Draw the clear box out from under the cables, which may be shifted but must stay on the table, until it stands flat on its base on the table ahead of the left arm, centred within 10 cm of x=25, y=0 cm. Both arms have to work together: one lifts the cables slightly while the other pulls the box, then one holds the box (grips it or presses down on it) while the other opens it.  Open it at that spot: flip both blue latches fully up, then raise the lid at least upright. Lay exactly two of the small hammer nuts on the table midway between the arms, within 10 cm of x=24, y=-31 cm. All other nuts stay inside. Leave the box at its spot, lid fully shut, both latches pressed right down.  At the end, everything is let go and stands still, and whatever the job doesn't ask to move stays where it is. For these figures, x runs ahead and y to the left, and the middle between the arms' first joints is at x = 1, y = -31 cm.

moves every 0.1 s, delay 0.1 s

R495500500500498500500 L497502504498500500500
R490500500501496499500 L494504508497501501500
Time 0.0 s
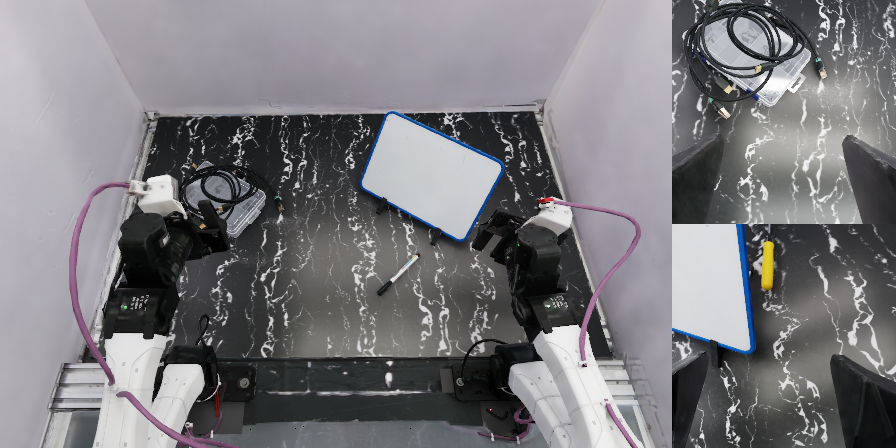C560 R584701365518537591595517474088 L433681358505536593598482502088

R478500501502491498500 L486510518492502502493
R468499502503488496500 L480512527489504504493
R474496502504490497500 L484506524492505503495
R474492504506490496500 L485499528494508504492
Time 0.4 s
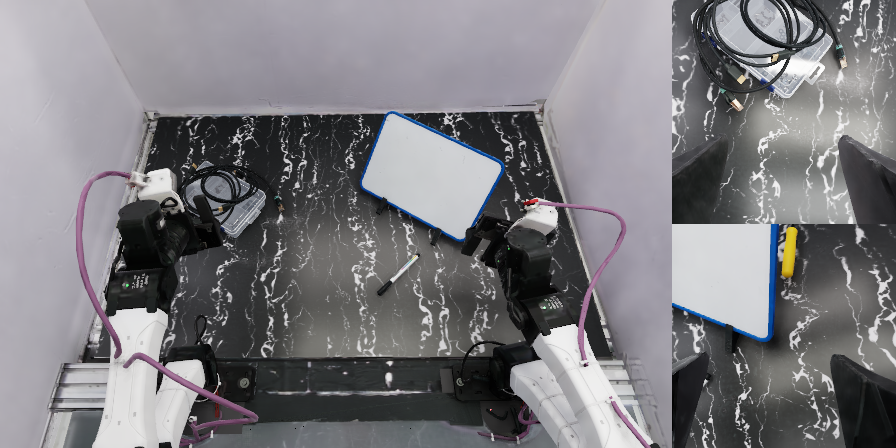C560 R576703364508538592597516485088 L428688362502549587599484506082

R475490506507491495500 L485495529495509504493
R468491507507488494500 L480491535495509505495
R474491506506490496500 L484492528496507504500
R476490507507491496500 L484499527494508504493
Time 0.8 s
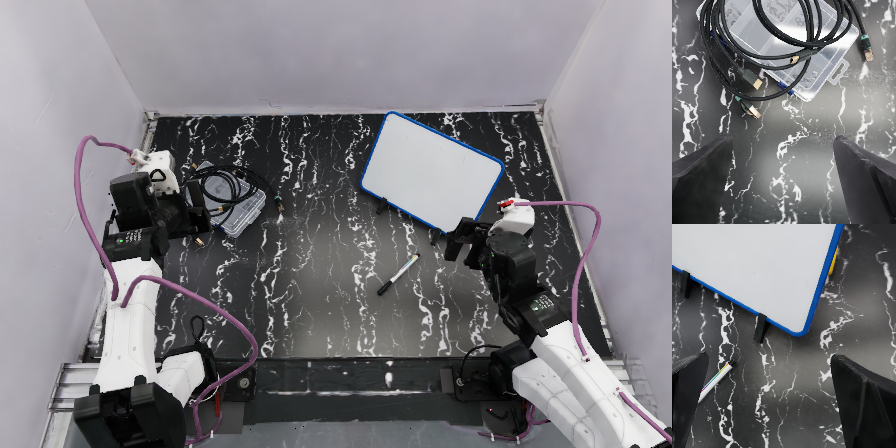C560 R564703364494537593599513501088 L421694372505562579599488503074

R475489507508490496500 L483499526493508505493
R467489507508487495500 L477500534491507505494
R472489506508490496500 L482500527493506504500
R472489507508490497500 L482503524492506504500
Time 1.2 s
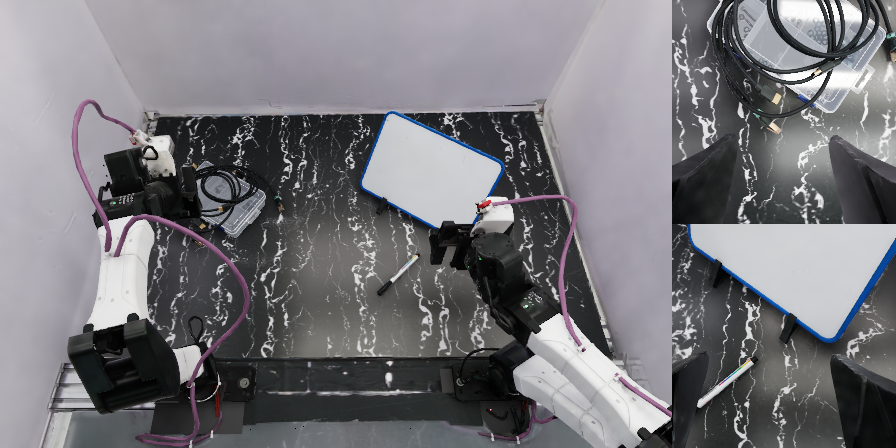C560 R555704365484536592599508514088 L415698381507570571600491499068

R471487507509489497500 L481503524491506504500
R464487507509487497500 L475503532490506505500
R471487507508489498500 L479504525492505504500
R466487508508489499500 L480507520491504504500
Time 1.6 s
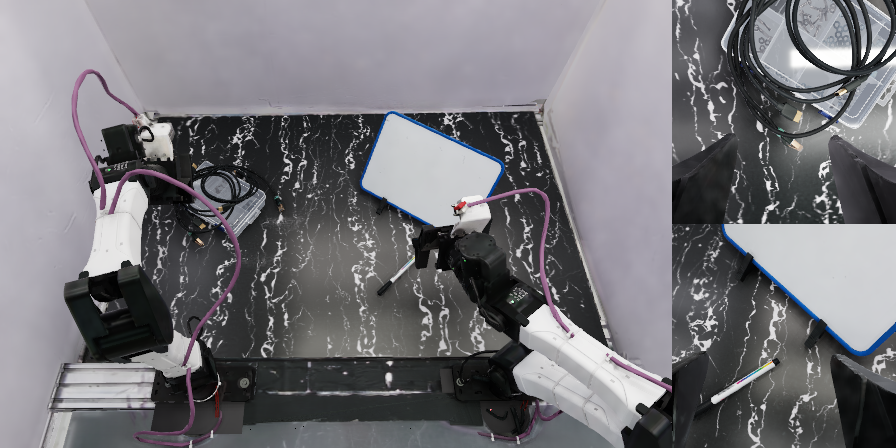C560 R548705365476535591597504524088 L410701389508577564600494495068

R462485509509488500500 L480505517491504504500
R451484509509485500500 L476503525490504505500
R460482508509487501500 L480503519492503504500
R459478510510488503500 L486508511493502503486
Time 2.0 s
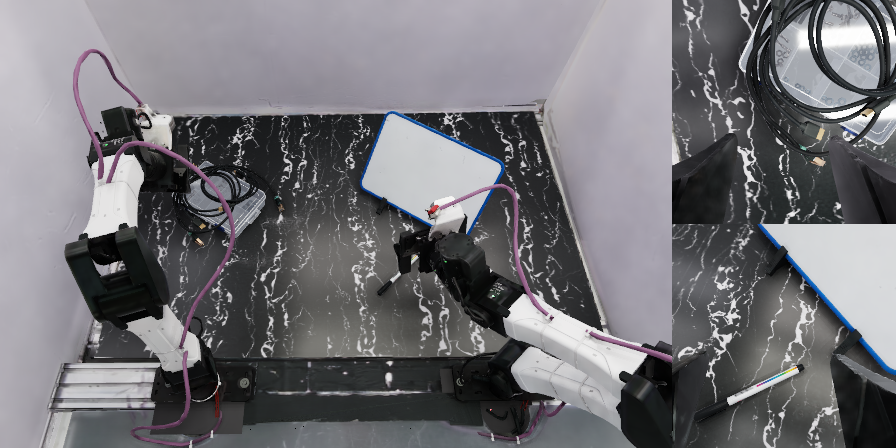C560 R538709366467537587593499536088 L405705397508583555600496491068

R455472513511489505500 L491508505496501502486
R445474515511487505500 L492506509498501502490
R454473513510489505500 L492502511
R454472514510490506500 L493501512
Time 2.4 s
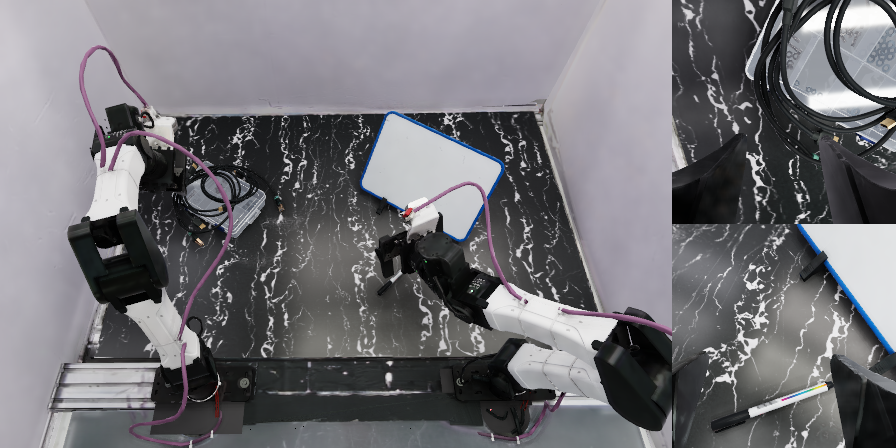C560 R526713367458538582588496547088 L403711398508587549599496490054

R452472515510491507500 L495498511
R444475516510490507500 L495497512503500502500
R454477513509492507500 L495495512504500502500
R455477513509493507500 L495494512504500502500
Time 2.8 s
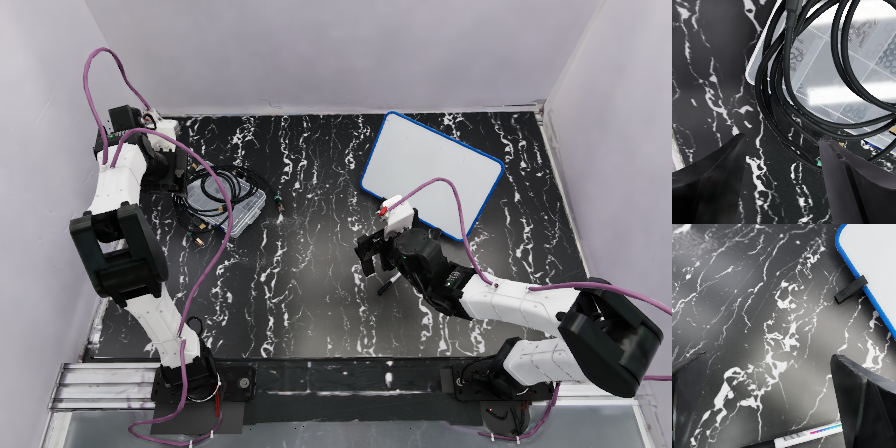C560 R516714369452537580585495553088 L403713399508588547599496490054

R453476515509493508500 L496491511504500502500
R444478518508492508500 L496491510504500501500
R454479514507493508500 L496491510504500501500
R454480513507493508500 L496490510504500501500
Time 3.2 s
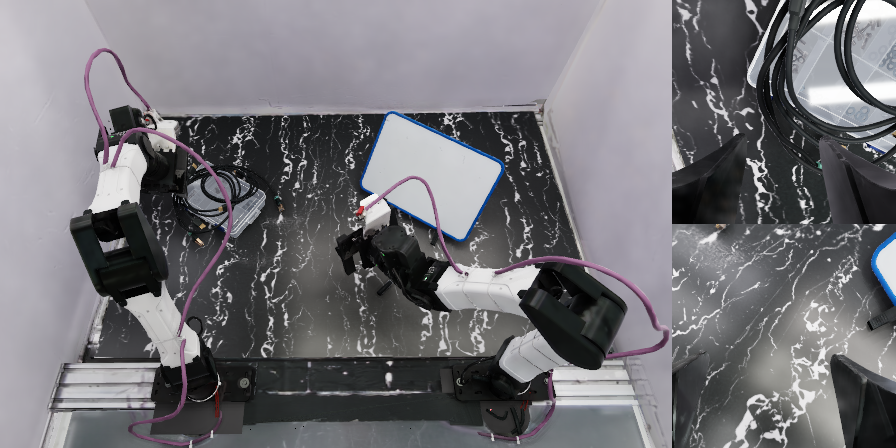C560 R505717372447536577581495558088 L402714399508588547599497490054

R453479513508493508500 L497491509504500501500
R444482515508492508500 L498493506503500501500
R453482512507493507500 L500497502
R454482511506493507500 L500499500
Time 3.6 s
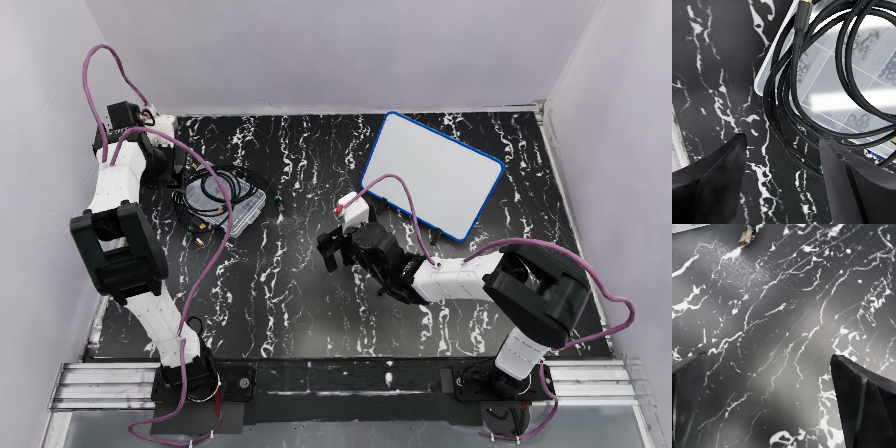C560 R492720375442535574578495563088 L402712402507586550599498490054

R453481512506493507500
R444482515507492507500
R454484511506493506500
R455487510506493506500
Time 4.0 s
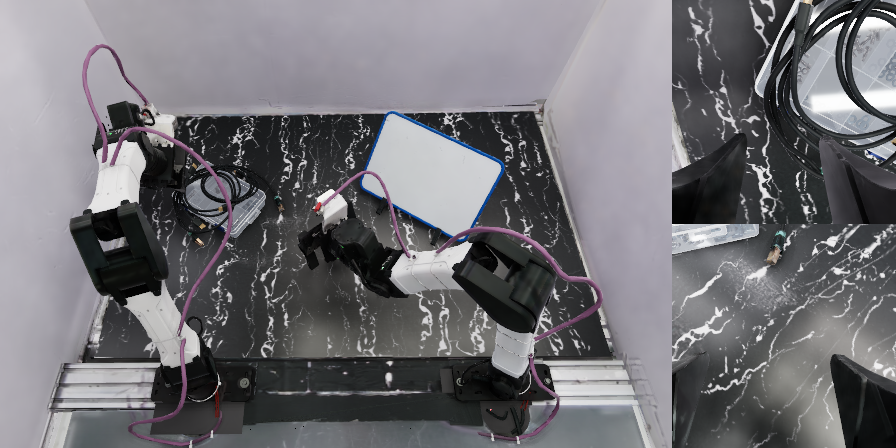C560 R483721377439534572575496566088 L402712402507586550599498490054

R454487512506492506500
R449486515506492507500
R447489516506490506500
R451489514505489506500
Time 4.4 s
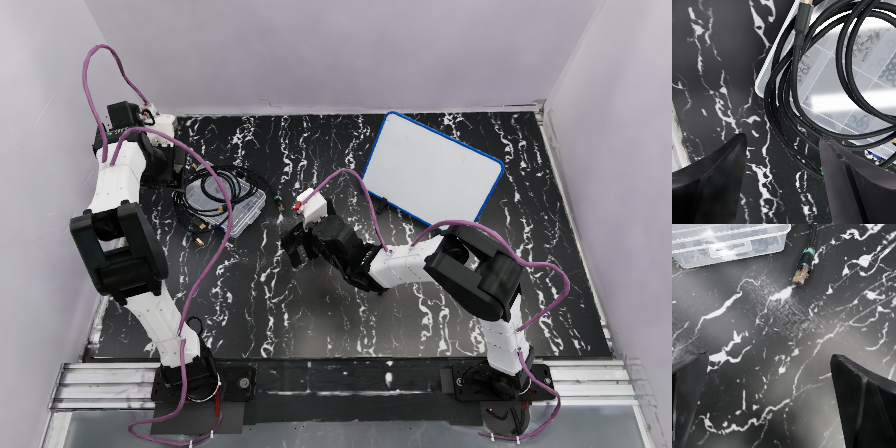C560 R472725381435533568571496570088 L402712402507586550599498490054

R458487512505490506500
R463487512505491505492
R469487511504492505492
R471487512504492505493
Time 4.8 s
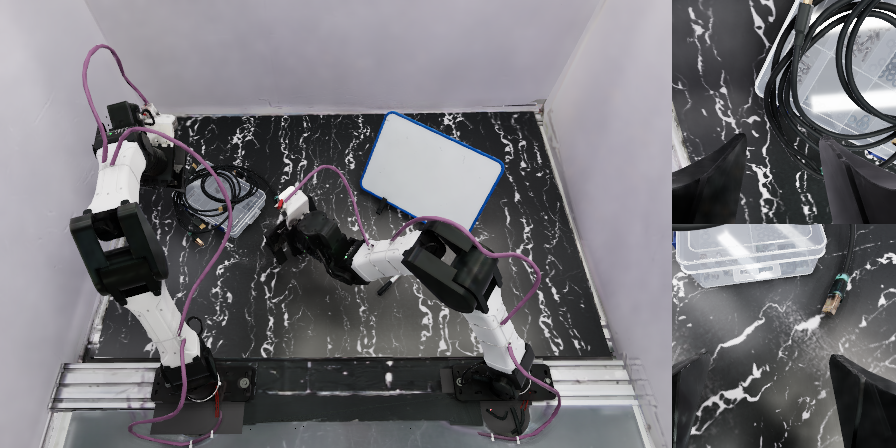C560 R461728384429531563565497576081 L402712402507586550599498490054

R475488510504493504500
R479488509504494503500
R483487510504495503500
R485486510504496503500
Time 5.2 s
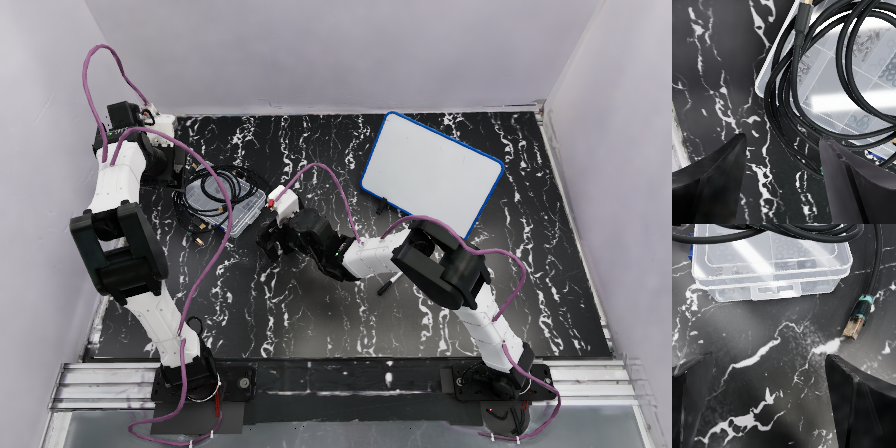C560 R456729384425530559561498579080 L402712402507586550599498490054

R485487511504496503500
R486488512503497503500
R487488513503497502500
R490487511503498502500
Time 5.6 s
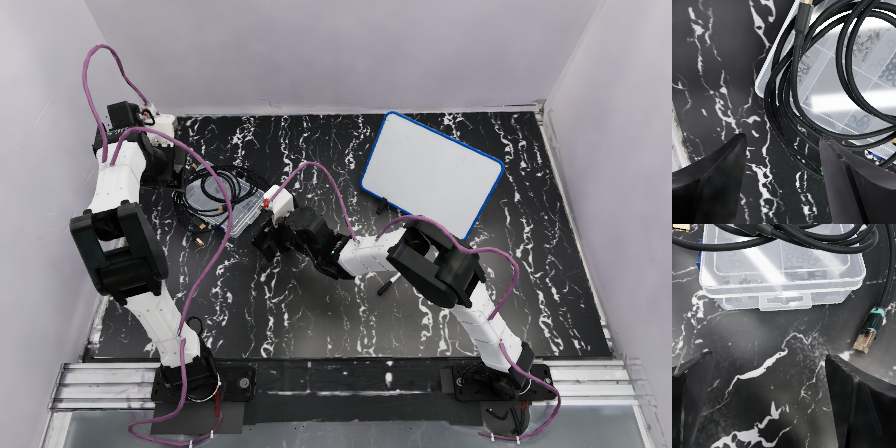C560 R453730385423530557559498581080 L402712402507586550599498490054

R493486510503498502500
R494485509504499503500
R494485509504499503500
R494484509504499503500
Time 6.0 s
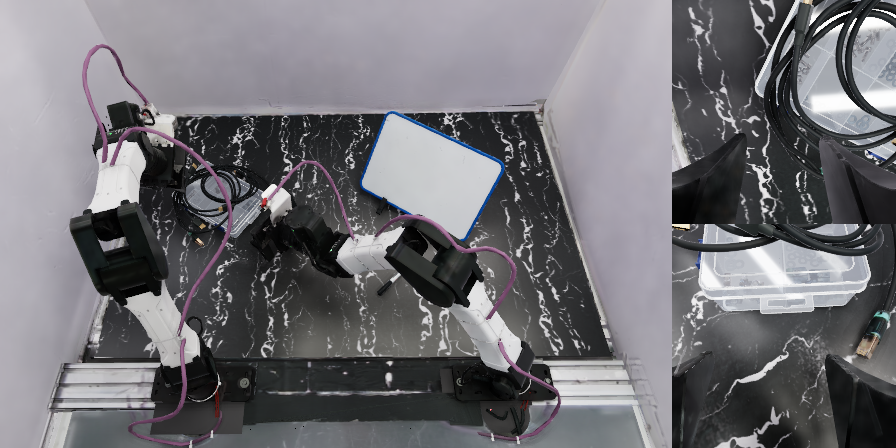C560 R452730385423531556558498582080 L402712402507586550599498490054

R494484509504499503500
R495485508503500503500
R497489506502500502500
R499495503
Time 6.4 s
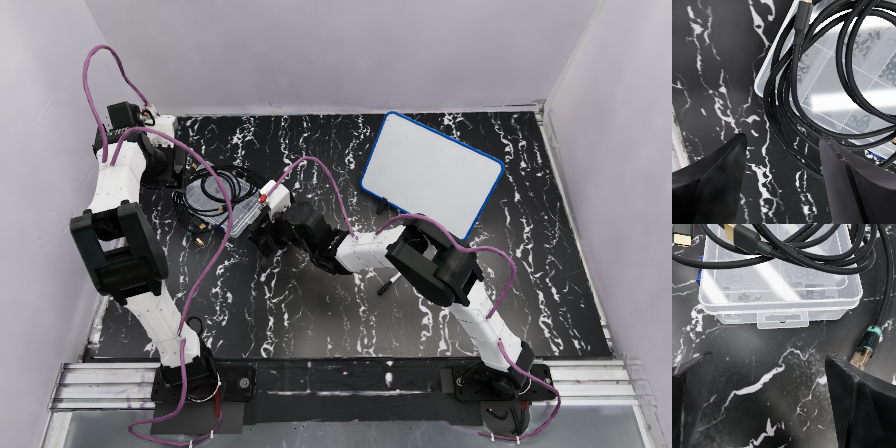C560 R451728387422528556558497582080 L402712402507586550599498490054

R499498500
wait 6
R498501503500499501500 L500503503
R496503506500497501500 L500506507
R492507512500495501500 L499513515
R491511516500494500500 L498519521
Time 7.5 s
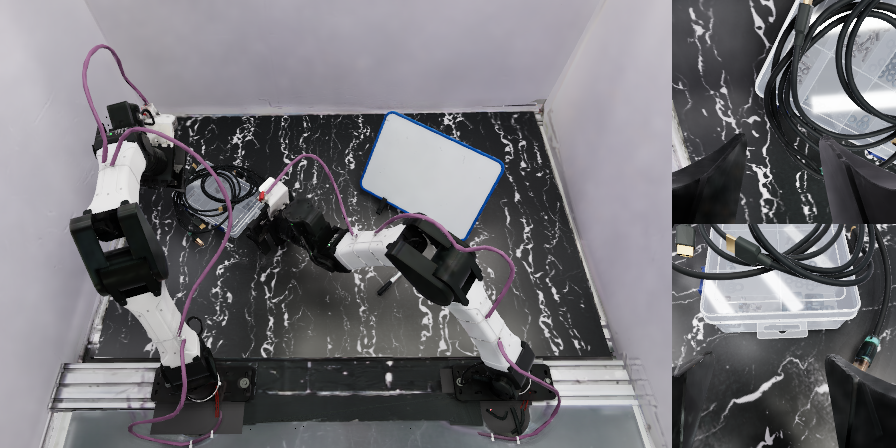C560 R450727388421527555556497583080 L402712402507586551599498490054

R494510513500494499500 L498521520
R494509509500495499500 L498525521
R493507504499496498500 L499522521
R491505502499497499500 L498517520
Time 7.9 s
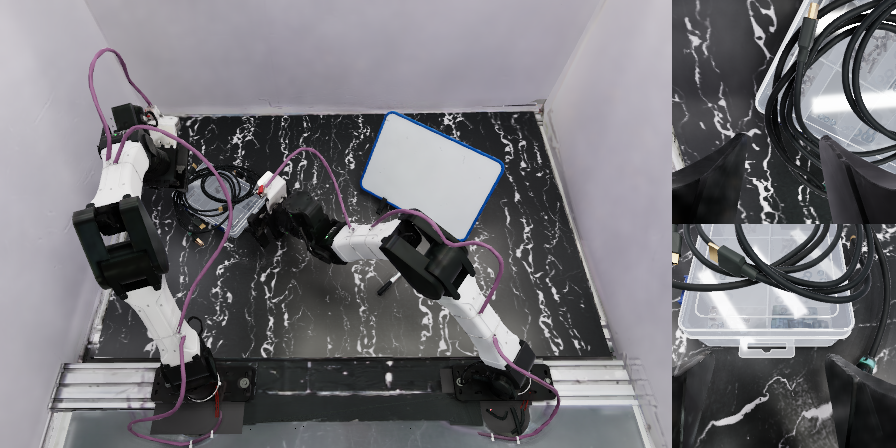C560 R447728393418525552553497585080 L401716405507586550599498489054

R493506502 L498516517501499500494
R496508501 L498515514501499500494
R497509501499500497500 L498516511500498500495
R498509501499500497500 L499519509
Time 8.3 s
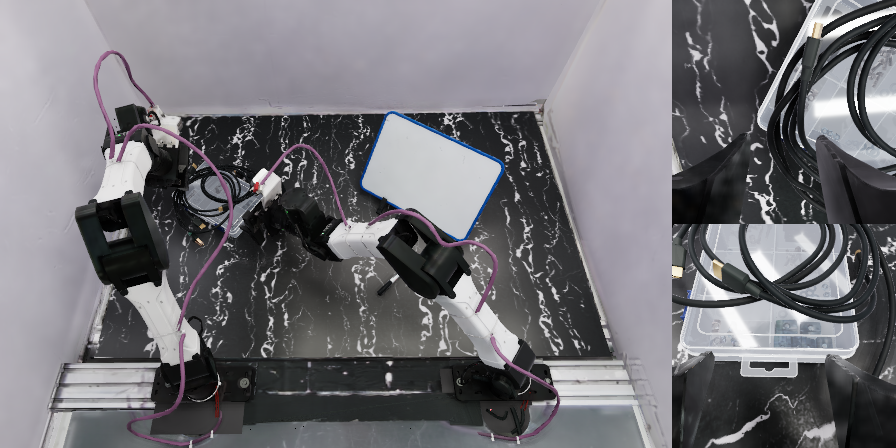C560 R444728395417524551552497586080 L401718408506585552599499489048

R499508500 L500523506498499499500
R500507499 L501526503497499499500
R500507499 L502527502496499498500
R500507499 L502524501496499498500
